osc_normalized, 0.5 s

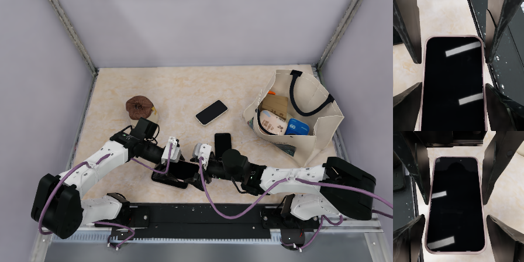R 137 52 146, 23 94 -23, 97 -25 -4, 74. L 146 90 132, -23 -85 -47, -97 25 2, 75. Camera -163 -5 955, 49 4 -87, 1 -100 -4

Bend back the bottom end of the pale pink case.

[-0.011, -0.007, -0.043, 0.000, 0.000, 0.000, -0.70, 0.000, 0.001, -0.002, 0.000, 0.000, 0.000, -0.40]
